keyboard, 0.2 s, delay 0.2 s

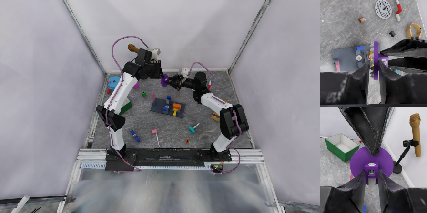R 18 666 565, -95 -9 29, 30 -26 92, 22. L -21 640 581, 54 63 56, 84 -38 -39, 14. Camera 971, -4 87 50, 100 5 0

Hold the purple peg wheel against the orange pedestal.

R> x22 L> x14
